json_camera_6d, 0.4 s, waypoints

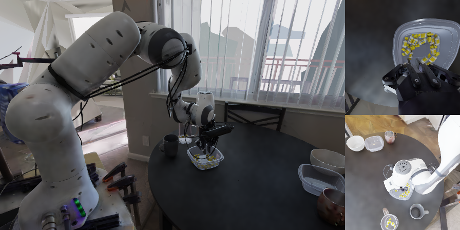R 190 201 989, 11 89 43, -93 24 -26, 25. Camera 611, 1 -92 -38
{"arm": {"position": [0.190, 0.201, 0.989], "rotation": [0.340, 0.378, -0.861, -0.934, 0.238, -0.265], "gripper": 0.025}}

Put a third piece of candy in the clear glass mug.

{"arm": {"position": [0.194, 0.229, 1.001], "rotation": [0.324, 0.362, -0.874, -0.937, 0.248, -0.245], "gripper": 0.025}}
